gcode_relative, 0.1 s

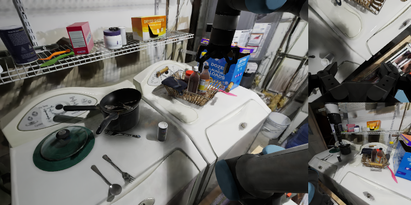R 327 -3 313, -1 0 -100, -68 -73 0, 85. Camera 16 514 561, 65 -49 -59, -59 -81 2

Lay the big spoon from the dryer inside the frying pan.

G91 G1 X1.1 Y5.3 Z4.7 A0.0 B0.0 C-1.9 S85.0
